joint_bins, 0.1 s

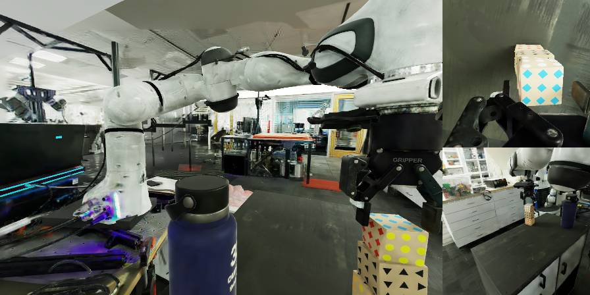R joints -143 -69 96 -101 71 101 37, 583 -267 524, 1 0 -100, 99 -15 1, 80. Camera 346 -535 669, -8 99 -11, 100 8 0

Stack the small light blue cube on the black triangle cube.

128 130 124 131 125 123 129 232
